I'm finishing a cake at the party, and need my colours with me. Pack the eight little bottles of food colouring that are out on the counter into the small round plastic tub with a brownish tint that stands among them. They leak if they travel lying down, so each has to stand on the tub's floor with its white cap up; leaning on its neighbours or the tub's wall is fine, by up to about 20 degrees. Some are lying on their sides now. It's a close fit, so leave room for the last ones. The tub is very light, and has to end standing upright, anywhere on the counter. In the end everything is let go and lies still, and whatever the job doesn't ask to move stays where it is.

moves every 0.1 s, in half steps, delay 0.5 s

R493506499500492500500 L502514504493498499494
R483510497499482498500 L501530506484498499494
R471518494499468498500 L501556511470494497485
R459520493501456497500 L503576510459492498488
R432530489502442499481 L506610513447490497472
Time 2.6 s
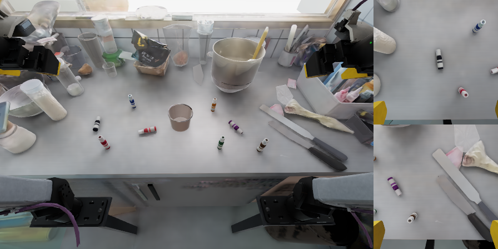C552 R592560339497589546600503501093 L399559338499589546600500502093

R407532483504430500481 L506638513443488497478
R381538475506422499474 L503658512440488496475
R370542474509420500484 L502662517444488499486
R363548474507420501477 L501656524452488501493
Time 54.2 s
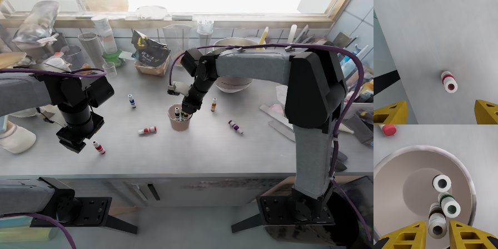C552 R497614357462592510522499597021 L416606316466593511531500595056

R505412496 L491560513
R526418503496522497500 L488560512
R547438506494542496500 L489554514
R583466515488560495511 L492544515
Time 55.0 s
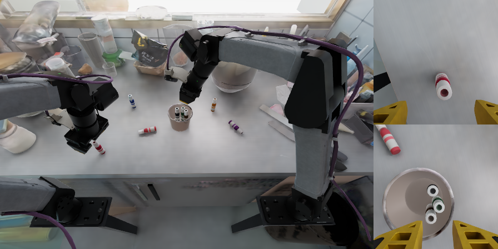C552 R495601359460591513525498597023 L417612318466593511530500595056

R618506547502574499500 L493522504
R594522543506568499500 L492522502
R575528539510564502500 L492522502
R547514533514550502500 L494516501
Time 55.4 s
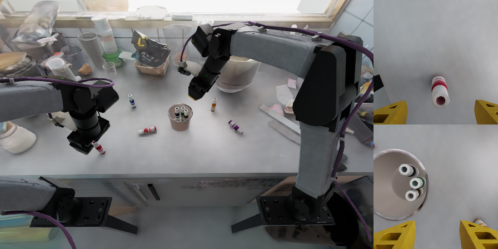C552 R509599365467593518553502585038 L417615319467593512530498595056

R530500530518540505500 L495508504
R518480527520528504500 L497502504
R515474522517520503500
R514468515517514503500
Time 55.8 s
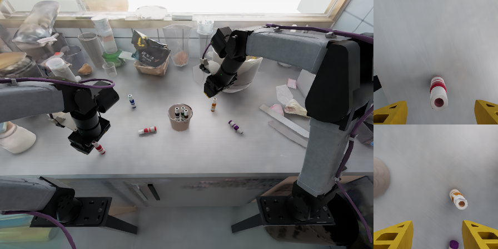C552 R526605371478595522579504562040 L416616320466593512530499595056

R515468513514510502500
R514470511514508502500
R515468508513508500500
R513470509512506501500
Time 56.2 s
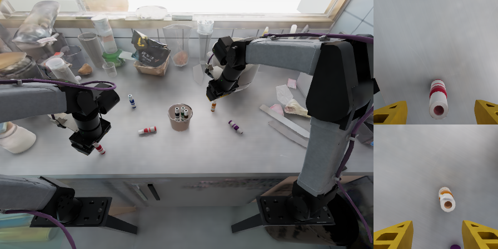C552 R529611373482595526588503548040 L416617320466593512531499595056

R509480509509504500500
R504494505
R502506499
R501508497
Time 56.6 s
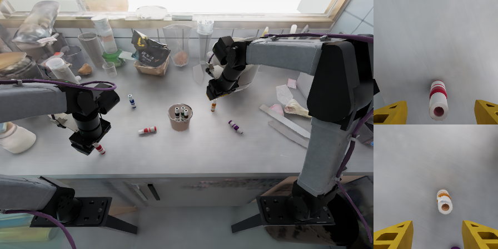C552 R529610373482594529589503546040 L416617320465593512531500595056

R499504498
hold
hold
hold
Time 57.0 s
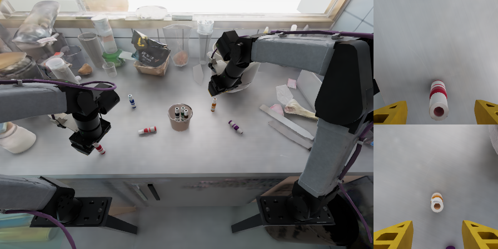C552 R531606375482592534590501544040 L416617320465593512531500595056

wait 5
L499500498500498500460
L499500498500498500460
L499500498498498501471
L499498498498498501492
L499498498500498500494
L499498498500498500494
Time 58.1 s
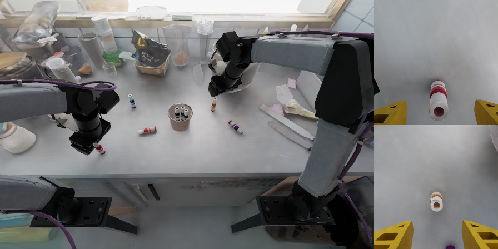C552 R531607375483592534590501544040 L416617320465593512531500595047

L499488498498498501494
L499480498
L499450498
L502420504
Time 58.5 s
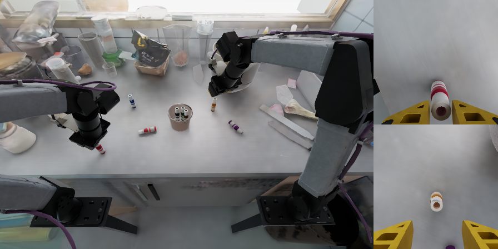C552 R531607375483592534590501544040 L416617320465593512531500595015

L529386519504518498490
L553368526504534498490
L583372533502546499490
L600388536496552502490
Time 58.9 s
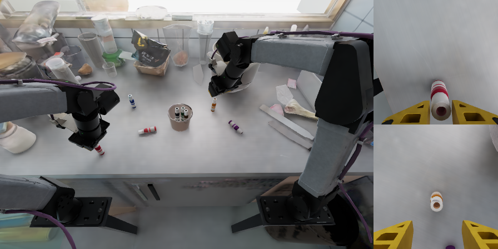C552 R531607375483592534590501544040 L415617319464593510530502595015

L610416540493552504490
L618430545494550505490
L624444549495548504490
L630452552496548502490
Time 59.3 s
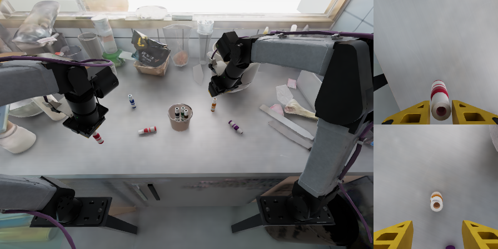C552 R531607375483592534590501544040 L421600324467593516537497593015

L634464555498548501490
L634470557498548501490
L638484555498552501490
L641496556498556501490
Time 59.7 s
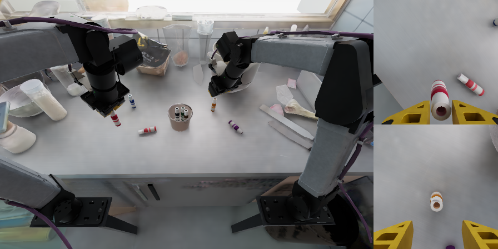C552 R531607375483592534590501544040 L440587333471593523559498581015

L625512546498558501490
L610524540498560501490
L577524520496552502490
L562518517498544496490
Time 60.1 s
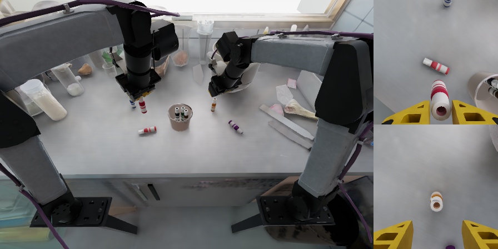C552 R531607375483592534590501544040 L463583344477593528575499566015

L550504511501530493490
L545498509504522489490
L539496508503516488490
L538496506505512487490
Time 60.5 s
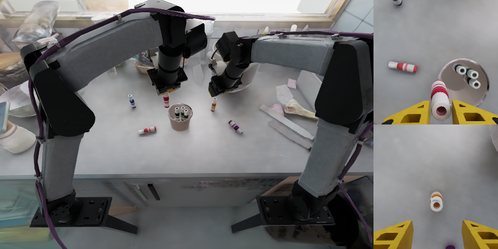C552 R531607375483592534590501544040 L480587353482593532589502545015

L538496504505510487490
L536496505503508488490
L530496501502508490490
L521496501501506493490
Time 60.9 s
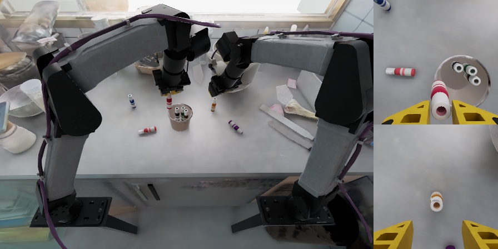C552 R531607375483592534590501544040 L482589353482593532594506535015

L513496505502502495490
L506496504
L504498503
hold
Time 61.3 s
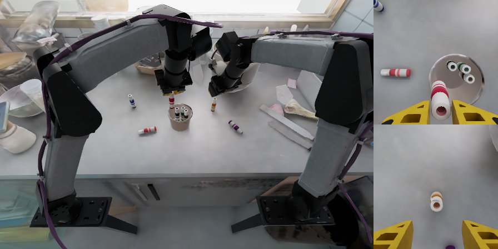C552 R531607375483592534590501544040 L485589354486593533595503532015

hold
hold
R498524505 L498514501502500499490
R494544510 L498526501
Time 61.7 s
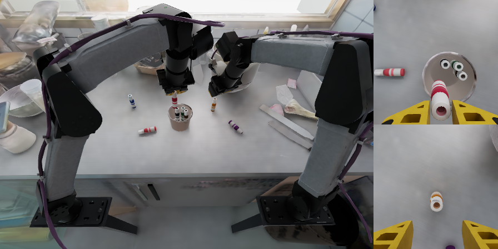C552 R531607375483592534590501544040 L487588354489593534595500530015

R493558512 L497534499501500497490
R493562512 L497518499504500494490
R495550512 L498500501507500492490
R495534512 L498488501509500491490
R495518512 L495474498509500491490
R496514506 L494468496509500491490
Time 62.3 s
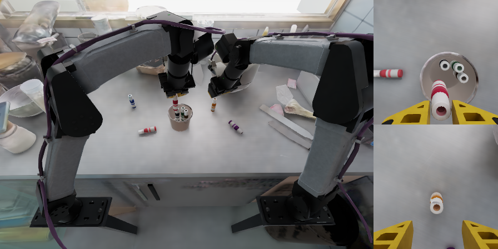C552 R531609375483593533590501544040 L487593354488594533595502530015

R499514503 L491464495507500492490
R500514500 L490464494507500492490
R500514500 L490464494506500495490
R499514498 L488466493505500496490
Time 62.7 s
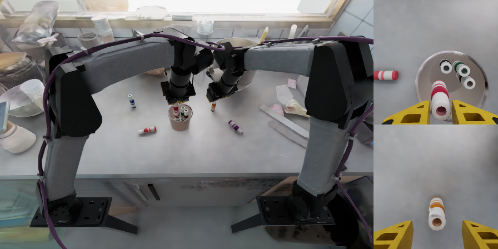C552 R530616376484593532590501544040 L488600355487594532595503530015

R500510500 L490468494505500496490
R500506500 L491478495
L494492496
L497504499
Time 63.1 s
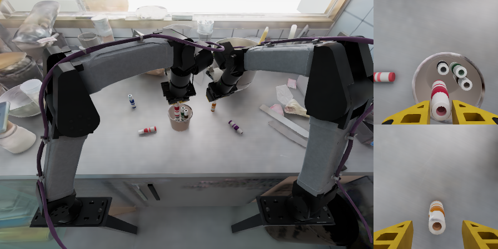C552 R530616377483593533590501544040 L488600355489594533595501530015

L497510499
L498508501
L498508501
L498506501
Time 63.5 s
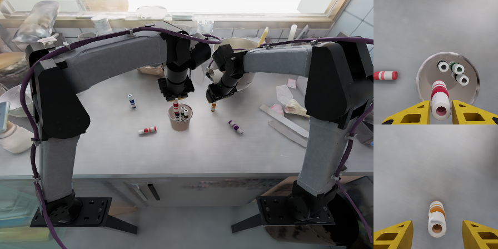C552 R530617377483593534590501544040 L487595354492593536595497530015

L498506501
L498506501
L498506501
L498506501
L500506500
L500506500
L501506502
L499504503
L501504502
L501504502
L501504502
L502514504502498499490
L504522505
L498538510
L497542517505498496490
L495550522506498495490
L496548529507498492490
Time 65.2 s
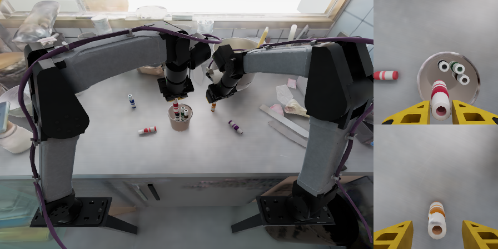C552 R530617377483592534590501544040 L487595354491593536595497530015

L501536533510498488490
L503530534510498488490
L506518526510500488490
L507510523508500489490
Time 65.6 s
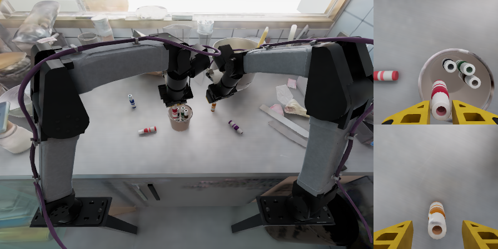C552 R530617377483592534590501544040 L486603353488594533596501530015

L505504515505500493490
L503500510503500496490
L501498506
L499498507
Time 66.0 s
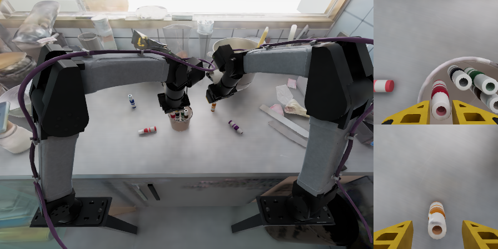C552 R530617377483592534590501544040 L484613355488593533595501530015

L499498507
L499498507
L499498507
L501498506
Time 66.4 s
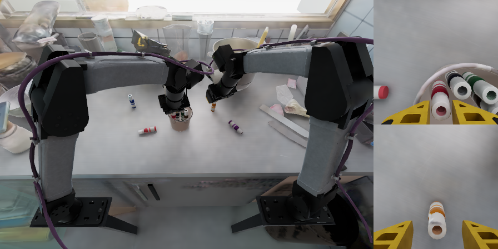C552 R530617377483592534590501544040 L484615356490593535595500530015

L501498506
L502498504
L502498504
hold
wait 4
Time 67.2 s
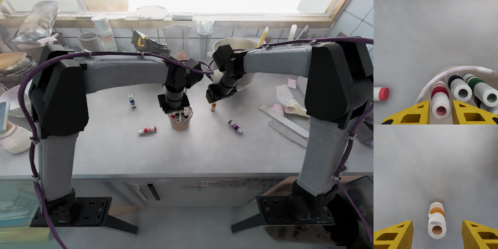C552 R530617377483592534590501544040 L484615357490593535595499530015

R500498500498500501468 L502498499499500498514
R500498500498500501468 L502498499499500498508
R500498500500500500484 L502498499500500500505
R498496501500500500494
R498488501500500500494 L499482498
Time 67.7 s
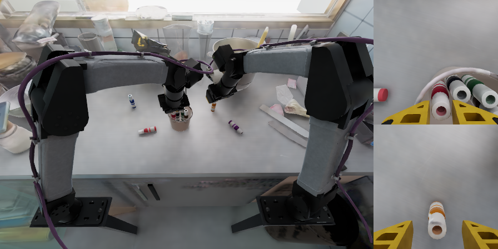C552 R530617377483592534590501544040 L484614357490593535595499530015

R501478502500500500494 L499466498
R501448502 L499432498
R499420503 L499400498
R481386498504494503490 L456400510498482501511
